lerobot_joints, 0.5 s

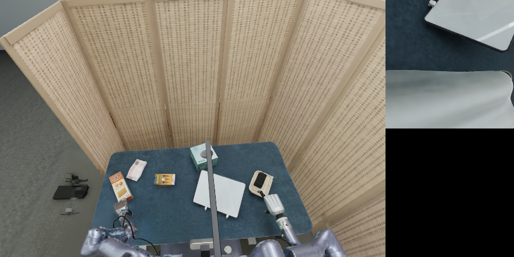R joints 9 -73 0 -86 -89 83 -13, 334 -361 153, 32 50 -81, 87 19 46, 99, tips -31 73 135, -39 160 137, -45 75 100, -54 73 77, -71 74 70. L joints -29 -80 -12 -86 17 62 36, 359 471 27, 15 -22 -96, 82 58 0, 91, tips -1 77 135, 10 156 148, 22 79 88, 35 79 70, 53 83 64. Camera -86 28 1276, 68 1 -74, -2 -100 -3
{"right_j1.pos": 8.7, "right_j2.pos": -73.0, "right_j3.pos": 0.3, "right_j4.pos": -86.0, "right_j5.pos": -89.3, "right_j6.pos": 83.5, "right_j7.pos": -12.8, "right_grip.pos": 99, "right_thumb_x.pos": -31.0, "right_thumb_y.pos": 72.8, "right_thumb_z.pos": 135.3, "right_index_x.pos": -38.8, "right_index_y.pos": 160.3, "right_index_z.pos": 137.1, "right_middle_x.pos": -44.8, "right_middle_y.pos": 75.3, "right_middle_z.pos": 99.5, "right_ring_x.pos": -53.8, "right_ring_y.pos": 73.2, "right_ring_z.pos": 77.4, "right_little_x.pos": -71.2, "right_little_y.pos": 74.1, "right_little_z.pos": 70.0, "left_j1.pos": -29.3, "left_j2.pos": -79.6, "left_j3.pos": -12.2, "left_j4.pos": -86.2, "left_j5.pos": 17.1, "left_j6.pos": 62.2, "left_j7.pos": 36.2, "left_grip.pos": 93, "left_thumb_x.pos": -0.7, "left_thumb_y.pos": 77.1, "left_thumb_z.pos": 135.3, "left_index_x.pos": 9.6, "left_index_y.pos": 155.9, "left_index_z.pos": 147.8, "left_middle_x.pos": 22.5, "left_middle_y.pos": 78.5, "left_middle_z.pos": 88.2, "left_ring_x.pos": 34.9, "left_ring_y.pos": 78.5, "left_ring_z.pos": 70.1, "left_little_x.pos": 53.0, "left_little_y.pos": 83.2, "left_little_z.pos": 64.3}

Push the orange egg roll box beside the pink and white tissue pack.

{"right_j1.pos": 15.8, "right_j2.pos": -71.2, "right_j3.pos": 0.7, "right_j4.pos": -80.9, "right_j5.pos": -88.2, "right_j6.pos": 77.1, "right_j7.pos": -17.4, "right_grip.pos": 92, "right_thumb_x.pos": -30.9, "right_thumb_y.pos": 74.1, "right_thumb_z.pos": 134.7, "right_index_x.pos": -39.2, "right_index_y.pos": 158.1, "right_index_z.pos": 137.7, "right_middle_x.pos": -44.8, "right_middle_y.pos": 75.3, "right_middle_z.pos": 99.5, "right_ring_x.pos": -53.8, "right_ring_y.pos": 73.2, "right_ring_z.pos": 77.4, "right_little_x.pos": -71.2, "right_little_y.pos": 74.1, "right_little_z.pos": 70.0, "left_j1.pos": -34.2, "left_j2.pos": -80.1, "left_j3.pos": -13.9, "left_j4.pos": -69.2, "left_j5.pos": 13.9, "left_j6.pos": 46.9, "left_j7.pos": 35.1, "left_grip.pos": 100, "left_thumb_x.pos": -0.7, "left_thumb_y.pos": 77.8, "left_thumb_z.pos": 134.9, "left_index_x.pos": 9.8, "left_index_y.pos": 155.1, "left_index_z.pos": 147.9, "left_middle_x.pos": 22.5, "left_middle_y.pos": 78.5, "left_middle_z.pos": 88.2, "left_ring_x.pos": 34.8, "left_ring_y.pos": 78.6, "left_ring_z.pos": 70.1, "left_little_x.pos": 53.0, "left_little_y.pos": 83.2, "left_little_z.pos": 64.3}
